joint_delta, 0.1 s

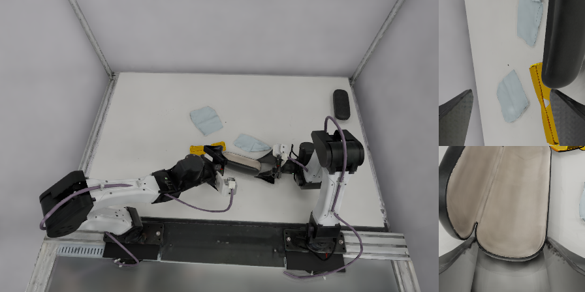R joints 5 119 23 67 -77 -28, 263 -124 17, 12 99 -12, 99 -12 0, 60. L joints -59 72 28 20 -7 67, 237 19 138, 57 -70 -43, -52 10 -85, 72. Camera -182 -12 960, 49 4 -87, 5 -100 -2

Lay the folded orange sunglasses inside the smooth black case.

R500500500500500500495 L613514608279654478498
